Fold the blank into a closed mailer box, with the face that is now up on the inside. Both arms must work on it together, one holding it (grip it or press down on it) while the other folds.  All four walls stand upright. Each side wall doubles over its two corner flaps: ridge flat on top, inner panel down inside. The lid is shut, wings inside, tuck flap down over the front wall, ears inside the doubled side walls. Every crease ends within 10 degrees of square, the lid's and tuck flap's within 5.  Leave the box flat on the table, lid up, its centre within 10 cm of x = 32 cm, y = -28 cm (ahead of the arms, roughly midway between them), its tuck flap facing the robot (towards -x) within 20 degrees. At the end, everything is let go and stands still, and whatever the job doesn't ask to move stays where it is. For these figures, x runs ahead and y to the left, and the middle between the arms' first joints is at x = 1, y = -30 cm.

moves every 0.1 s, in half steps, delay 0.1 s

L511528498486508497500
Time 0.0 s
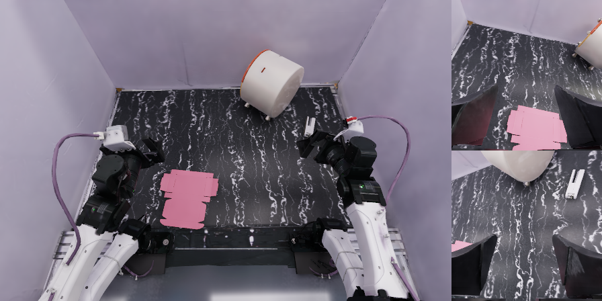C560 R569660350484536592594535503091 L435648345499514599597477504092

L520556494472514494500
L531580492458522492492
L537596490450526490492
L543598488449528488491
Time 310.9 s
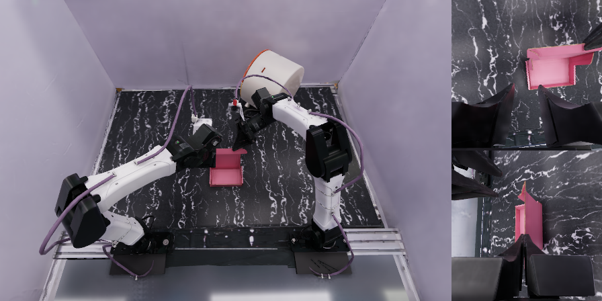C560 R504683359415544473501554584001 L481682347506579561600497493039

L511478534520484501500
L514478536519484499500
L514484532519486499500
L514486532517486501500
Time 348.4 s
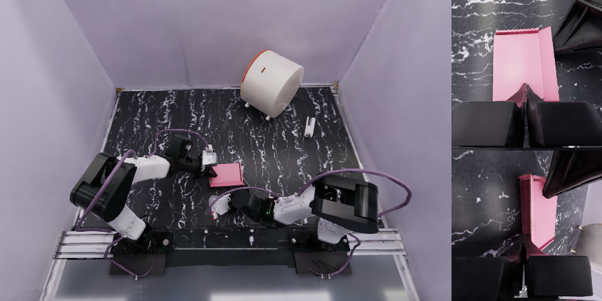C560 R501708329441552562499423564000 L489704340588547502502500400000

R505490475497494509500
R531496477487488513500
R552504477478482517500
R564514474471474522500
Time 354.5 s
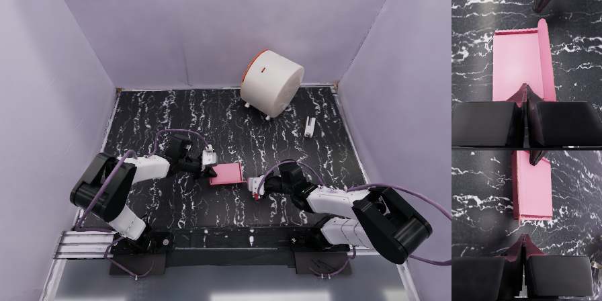C560 R519704334417546530498443582000 L489704340588547502502500400000

R481504501
R488506501504506502500
R492508496505504504500
R497512492504504502500
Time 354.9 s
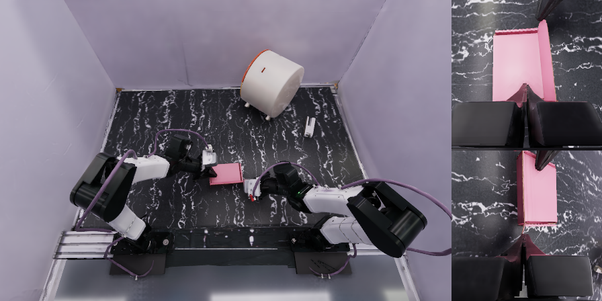C560 R517705333417547530497443582000 L489704340588547502502500400000

R499516488
R502512492
R500510493
R498512494501506502500
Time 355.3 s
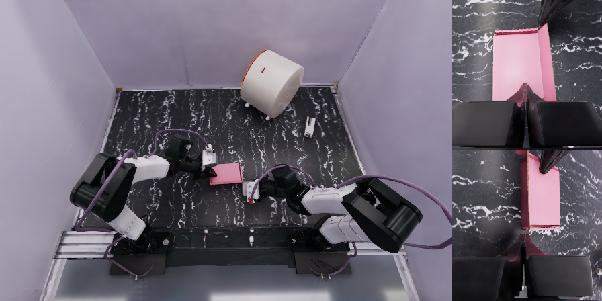C560 R516706332416546530497442582000 L489704340588547502502500400000

R496514491
R497514492
R499508496501506502500
R499506498503506501500
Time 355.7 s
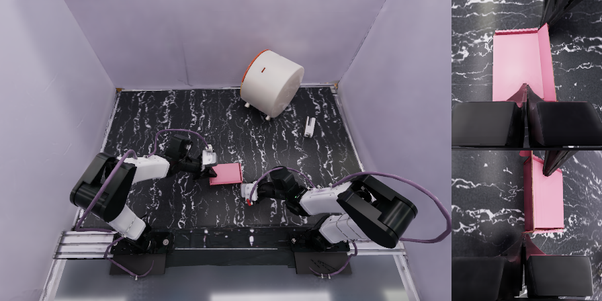C560 R514707331416546530497443582000 L489704340588547502502500400000

R501506497
R505506497
R506506498
R506506498
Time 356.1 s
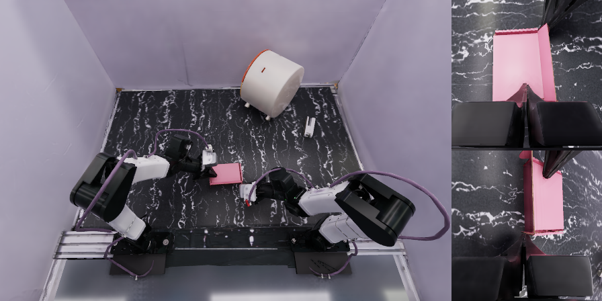C560 R514707331417546530497442582000 L489704340588547502502500400000

R506506498
R506506498
R504504499
hold
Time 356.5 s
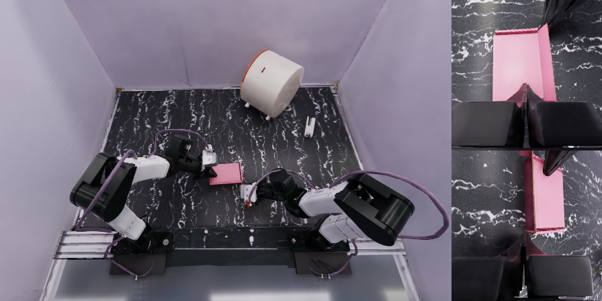C560 R514708331417546532499442581000 L489704340588547502502500400000

hold
hold
hold
hold
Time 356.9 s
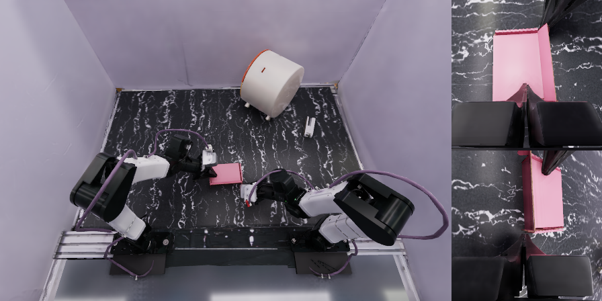C560 R515708331417546532500442581000 L489704340588547502502500400000

R508498497
R518494498
R518486495500500500500
R515480490501500502500
R511478481496510505500
R513486472489522505500
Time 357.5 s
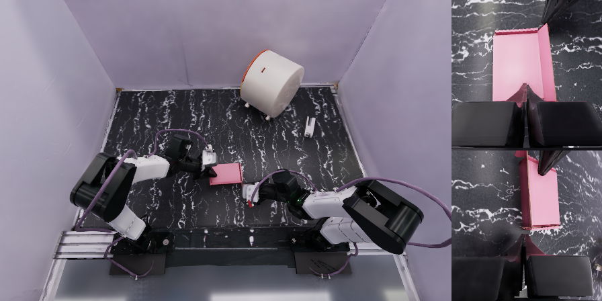C560 R516704330416543534502440580000 L489704340588547502502500400000

R513488469483532507500
R516488473481540508500
R519488485481548508500
R522492490481552508500
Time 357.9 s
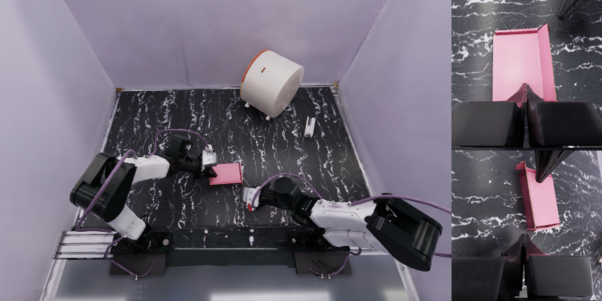C560 R515700323418539541515445582000 L489704340588547502502500400000

R524502501479556509514
R527508508479560509506
R526512514479562509507
R524510515482564509500
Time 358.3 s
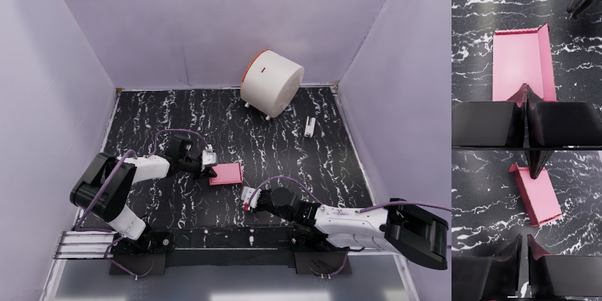C560 R516700321426540555535453581004 L489704340588547502502500400000

R521506517483564511505
R515494519486564514500
R510482522488564518505
R506478520491564518500
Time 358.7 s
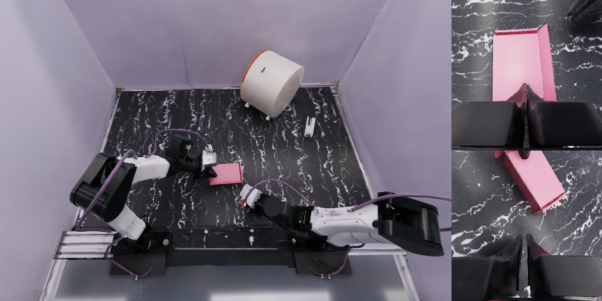C560 R517703320440543568556462574009 L489704340588547502502500400000

R509484518489564517505
R514488514490564514500
R517490515490564514505
R521490513492564513500
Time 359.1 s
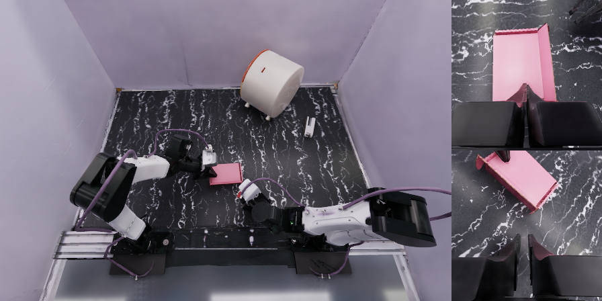C560 R516702320455544578575471559014 L489704340588547502502500400000

R522490512492562513505
R524490511492562510500
R518486512492560513505
R513482513493560514500
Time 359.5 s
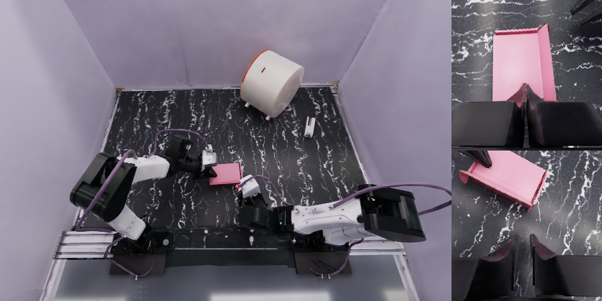C560 R515702321473547584590482539020 L489704340588547502502500400000

R514488517496554512500
R516494521498548508500
R520500523498542504500
R519500526499538503500
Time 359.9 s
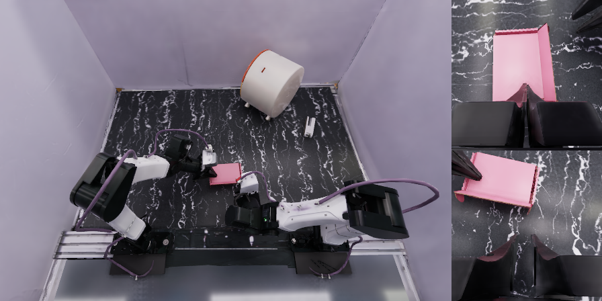C560 R514703321487550585598492520022 L489704340588547502502500400000

R517492525503530501500
R514486524504526499500
R510482522504522499500
R504478524506522501500
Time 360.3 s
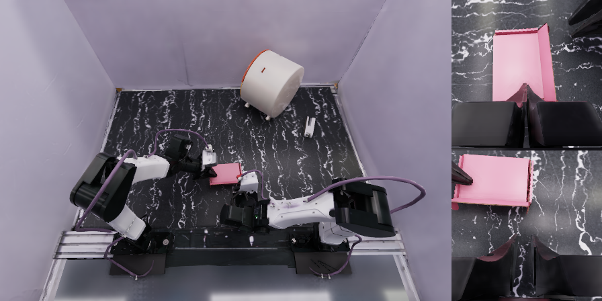C560 R513704322494553585599496510022 L489704340588547502502500400000

R504478524506520501500
R509480521508516497500
R515482519507512493500
R518482517508508490500
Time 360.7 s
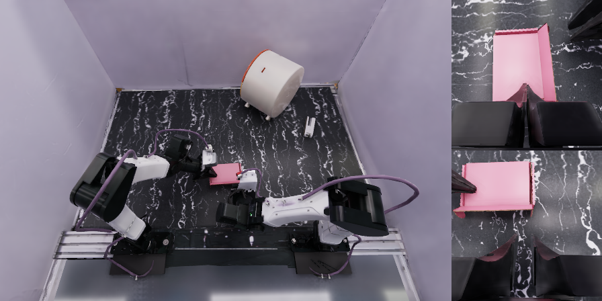C560 R511704323496553584600501504022 L489704340588547502502500400000

R518480517508506490500
R517480518508506490500
R517480518509506492500
R514480514509506492500
